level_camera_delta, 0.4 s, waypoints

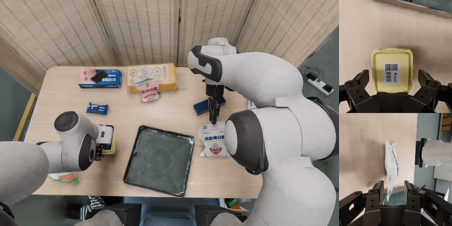R 185 789 302, 0 63 -77, -1 -77 -63, 37. L -304 842 195, 0 100 1, -1 1 -100, 85. Camera 913, -1 92 39, 100 1 0

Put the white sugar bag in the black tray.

R501512504493496498548 L500530502499500500501
